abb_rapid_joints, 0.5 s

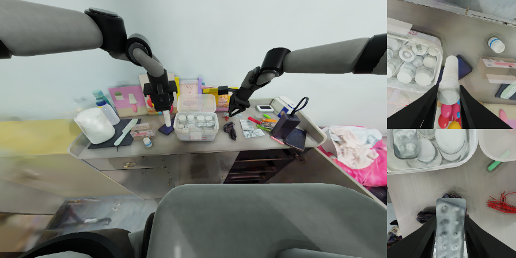R joints -89 47 -82 -96 41 37 -55, 492 -115 120, 2 30 -95, 99 -16 -3, 31. L joints -96 65 -77 -106 -2 -44 -79, 410 173 209, 6 3 -100, -25 97 2, 25. Torso joints 700. Base. Camera 67 61 452, 69 2 -72, 0 -100 -2
T_ROB_R: MoveAbsJ [-89.3,47.2,-82.0,-96.3,40.6,37.5,-54.7], vmax, fine, tool0;
T_ROB_R: g_MoveTo 31.0;
T_ROB_L: MoveAbsJ [-96.0,65.1,-77.1,-105.5,-2.3,-43.7,-79.0], vmax, fine, tool0;
T_ROB_L: g_MoveTo 25.1;
Set_torso [700.2];
Set_base [0.0,0.0,0.0];

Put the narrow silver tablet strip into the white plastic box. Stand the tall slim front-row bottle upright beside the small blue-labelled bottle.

T_ROB_R: MoveAbsJ [-91.5,40.0,-78.4,-104.3,48.1,48.7,-47.0], vmax, fine, tool0;
T_ROB_R: g_MoveTo 25.7;
T_ROB_L: MoveAbsJ [-95.1,74.7,-82.1,-105.9,-7.1,-38.8,-73.9], vmax, fine, tool0;
T_ROB_L: g_MoveTo 20.7;
